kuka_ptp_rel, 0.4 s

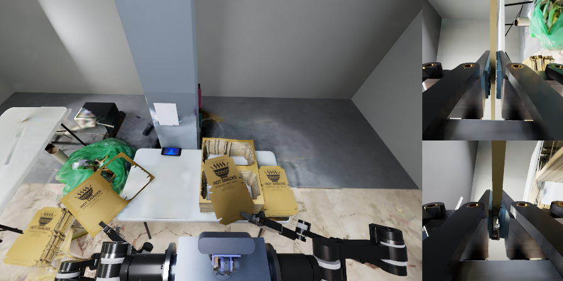R joints -59 -1 -117 23 -69 104, 252 -145 287, 29 93 24, 18 19 -97, 4. L joints 77 27 -95 -146 -109 118, 255 720 56, 55 83 -1, 0 -1 -100, 5. Camera -46 56 1305, 63 -2 -78, 0 -100 3

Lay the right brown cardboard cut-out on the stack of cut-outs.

R: PTP_REL {A1 -7.00, A2 -12.70, A3 14.31, A4 9.91, A5 -16.96, A6 7.79}
R: GRIP(0.0)
L: GRIP(0.0)
